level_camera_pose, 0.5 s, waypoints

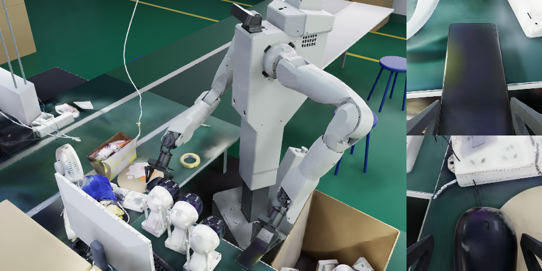R -225 1265 1449, -33 71 -62, -87 2 48, 89. L 223 1255 1076, -52 61 -59, -74 1 67, 70. Camera 1298, 0 56 83, 100 0 0
R444816612467571438413502548089 L556814519448561441426501567070

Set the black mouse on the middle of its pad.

R442820614465571439414501550034 L545819507447561441426501567029
